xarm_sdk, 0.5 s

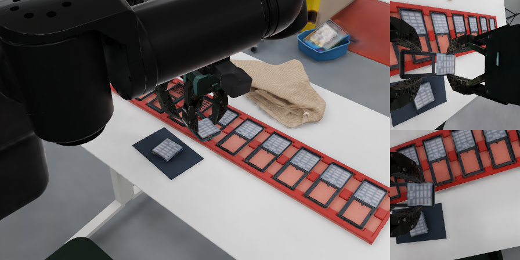R 417 -56 73, 1 0 -100, -97 26 -1, 47. L 433 10 63, -18 -69 -71, -97 25 0, 54. Camera -182 -559 763, 55 49 -67, 67 -75 0
right.set_servo_cartesian([417.1, -55.6, 72.6, -179.5, 0.2, -105.1])
right.set_gripper_position(417)
left.set_servo_cartesian([433.5, 10.0, 62.5, -179.7, -45.0, -104.9])
left.set_gripper_position(480)

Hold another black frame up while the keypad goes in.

right.set_servo_cartesian([416.6, -55.5, 75.2, -179.5, 0.2, -104.7])
right.set_gripper_position(552)
left.set_servo_cartesian([433.6, 10.1, 62.5, -179.8, -45.1, -104.9])
left.set_gripper_position(356)
